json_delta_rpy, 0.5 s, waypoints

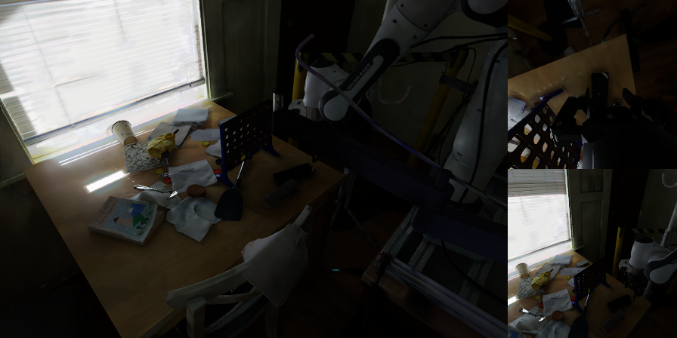R 455 67 100, 1 -3 -100, -92 39 -2, 78. Camera -19 880 784, 52 -57 -63, -73 -68 1

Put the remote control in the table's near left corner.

{"arm": {"position": {"x": 8.5, "y": 4.5, "z": -10.3}, "rotation": {"roll": 1.3, "pitch": 0.6, "yaw": 1.6}, "grip": 0.87}}
